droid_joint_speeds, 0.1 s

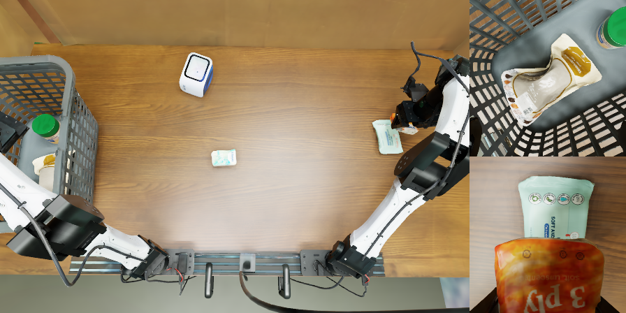R joints -29 136 130 -87 0 -33, 394 -471 118, -2 1 -100, 3 -100 -2, 52. L joints 50 105 122 -89 -9 -13, 227 561 299, 8 33 -94, 91 -41 -7, 97. Camera 11 48 914, 33 -1 -94, 1 -100 1

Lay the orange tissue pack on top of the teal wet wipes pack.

[0.00, 0.00, 0.00, 0.00, 0.00, 0.00, 0.50, -0.07, -0.07, 0.01, 0.03, -0.17, -0.33, 0.00]
